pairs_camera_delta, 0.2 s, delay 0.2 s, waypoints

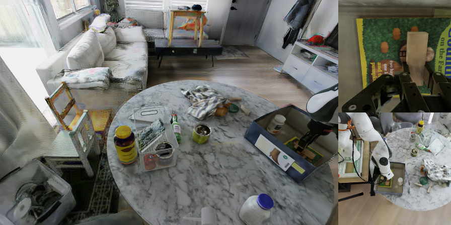R 597 159 733, -4 79 61, -87 27 -40, 25. Camera 601, 5 -77 -63

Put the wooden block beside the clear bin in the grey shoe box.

position x=+4 y=+1 z=+12 rotation rx=+1.2 ry=+0.0 rz=+0.8 grip=-24
